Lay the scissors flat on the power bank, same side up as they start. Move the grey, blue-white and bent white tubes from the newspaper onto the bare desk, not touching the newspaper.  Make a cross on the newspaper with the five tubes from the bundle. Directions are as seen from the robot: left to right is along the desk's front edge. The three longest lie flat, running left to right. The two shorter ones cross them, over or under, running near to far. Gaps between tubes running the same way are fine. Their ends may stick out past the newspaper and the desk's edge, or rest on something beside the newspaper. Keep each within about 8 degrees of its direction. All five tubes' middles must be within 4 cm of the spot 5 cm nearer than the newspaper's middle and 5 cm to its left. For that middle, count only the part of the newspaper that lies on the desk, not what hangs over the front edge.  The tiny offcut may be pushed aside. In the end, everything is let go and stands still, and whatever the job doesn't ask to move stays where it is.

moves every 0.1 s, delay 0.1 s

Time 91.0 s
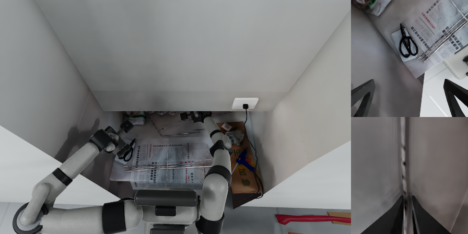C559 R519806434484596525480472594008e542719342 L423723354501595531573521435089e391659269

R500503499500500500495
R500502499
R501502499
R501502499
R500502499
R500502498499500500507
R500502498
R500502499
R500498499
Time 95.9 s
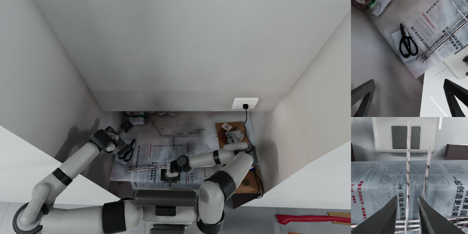C559 R484789326499599489400499500047e565696328 L423723354501595531573521435089e391659269

R529468513500501499514
R523477509500501499505
R515481507
R508490505
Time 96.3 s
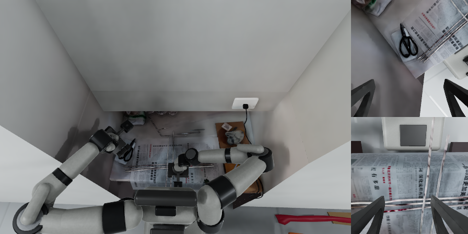C559 R494779330500599490400500500060e571685321 L423723354501595531573521435089e391659269

R503496502
hold
hold
hold
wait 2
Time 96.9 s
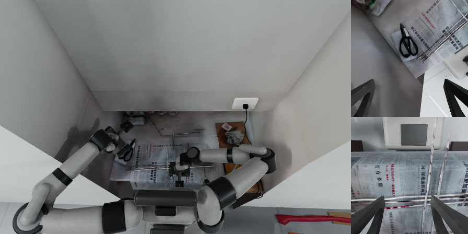C559 R494778330500599490400500500060e572684319 L423723354501595531573521435089e391659269

hold
hold
hold
hold
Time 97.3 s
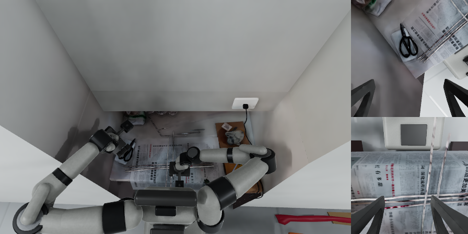C559 R494778330500599490400500500060e572683319 L423723354501595531573521435089e391659269

hold
hold
hold
hold
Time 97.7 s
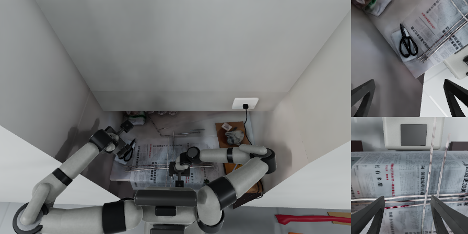C559 R494778330500599489400500500060e572683319 L423723354501595531573521435089e391659269

hold
hold
hold
hold
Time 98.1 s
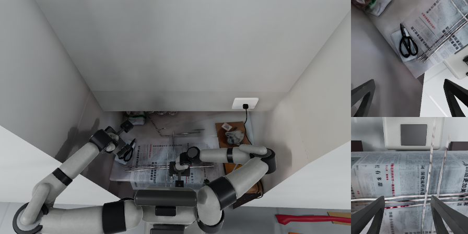C559 R494778330500599489400500500060e572683319 L423723354501595531573521435089e391659269

done
